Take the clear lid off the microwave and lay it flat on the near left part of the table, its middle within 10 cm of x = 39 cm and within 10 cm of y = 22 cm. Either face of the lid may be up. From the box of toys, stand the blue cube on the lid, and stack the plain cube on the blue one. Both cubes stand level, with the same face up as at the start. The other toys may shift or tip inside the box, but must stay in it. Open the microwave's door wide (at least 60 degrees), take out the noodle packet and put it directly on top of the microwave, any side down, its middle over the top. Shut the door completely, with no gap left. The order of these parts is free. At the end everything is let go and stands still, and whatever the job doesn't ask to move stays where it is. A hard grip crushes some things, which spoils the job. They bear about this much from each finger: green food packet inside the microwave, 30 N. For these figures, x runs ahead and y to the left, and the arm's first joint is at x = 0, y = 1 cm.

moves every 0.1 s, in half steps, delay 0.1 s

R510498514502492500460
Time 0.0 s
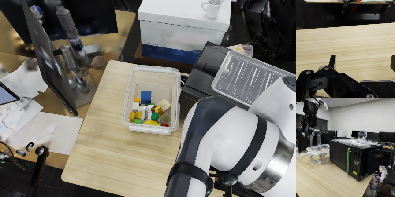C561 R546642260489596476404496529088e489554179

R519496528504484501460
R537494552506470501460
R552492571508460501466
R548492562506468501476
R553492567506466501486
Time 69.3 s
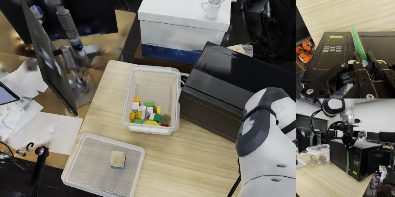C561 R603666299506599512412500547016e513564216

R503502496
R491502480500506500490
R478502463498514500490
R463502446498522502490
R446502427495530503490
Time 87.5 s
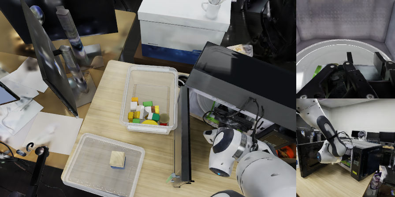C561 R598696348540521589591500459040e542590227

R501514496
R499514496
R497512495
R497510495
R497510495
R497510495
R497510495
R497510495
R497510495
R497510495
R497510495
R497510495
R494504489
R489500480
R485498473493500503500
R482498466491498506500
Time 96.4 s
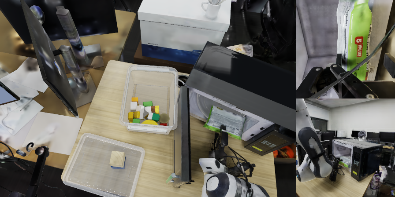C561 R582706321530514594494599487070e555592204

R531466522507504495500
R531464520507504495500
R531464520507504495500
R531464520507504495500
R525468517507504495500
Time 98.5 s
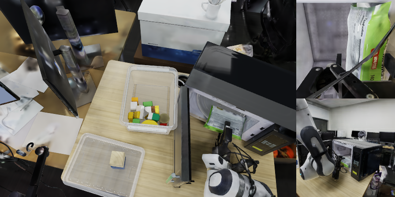C561 R586702324532511594497599490070e555592204

R500498500500500500469
R500500500500500500472
R500500500500500500482
R500500500500500500493
hold
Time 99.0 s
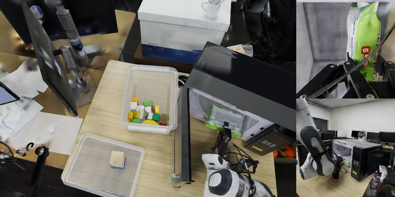C561 R586702324532511594496599490039e555592204

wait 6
R502488500
R502478500
R500470500
R498466500
R494476499
R494486497
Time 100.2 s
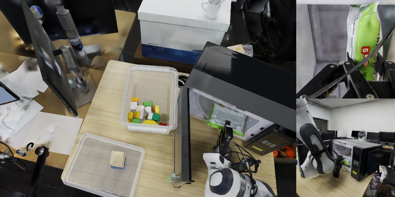C561 R587698324533509594498600491039e554590204

R492494497
R494498497
R494498497
R496498499
R496498499
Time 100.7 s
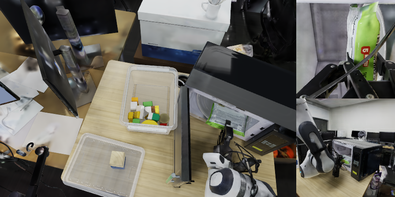C561 R587697324533509594498600491039e553589204

hold
hold
hold
hold
hold
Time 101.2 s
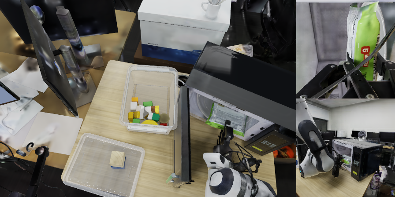C561 R586697324532510594497599490039e552588204

hold
hold
R488496479500498500500
R473492457500496500500
R459484434502494500500
R452476420502492498500
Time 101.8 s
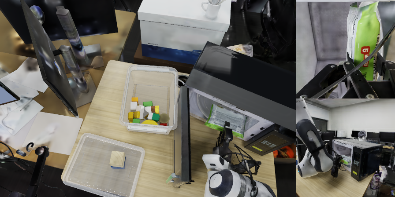C561 R584697321532512594496599489039e552587202

R445468413507490497500
R455468435507492497500
R453464436507490497500
R448460438507490497500
R444454431509488498500
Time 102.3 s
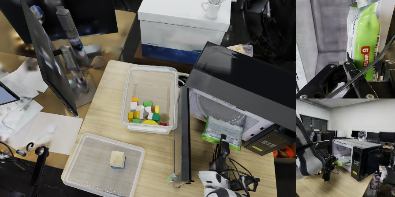C561 R577696307529513595495599488039e547580196

R452458442509490498500
R454424441505488497500
R452390442503486496500
R461350458498486498500
R469326472494484497500
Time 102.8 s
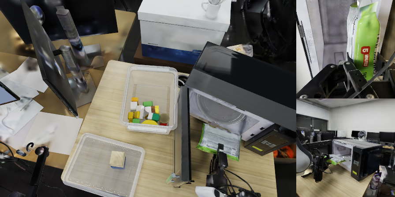C561 R571688296526512596494599489039e535570192

R476360485493486493500
R491344492489486484500
R503324496489488482500
R496354501492490486500
R490340512491486484500
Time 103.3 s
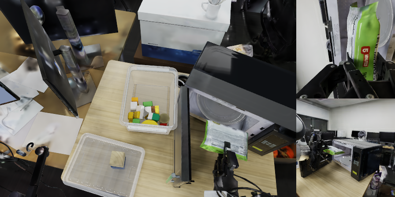C561 R569668292521517596489598485039e498557201

R486330520490484488500
R499340553487484494500
R515354584484486497500
R525396606486490499500
R534434614487492502500
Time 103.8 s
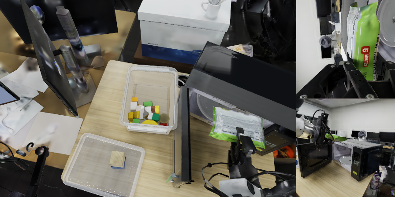C561 R571643298518525595496597475039e467560207

R538468615491492504500e605474493
R536484592495492505500e614472488
R544488593497492506500
R551488599497492506500
R555488610497492504500
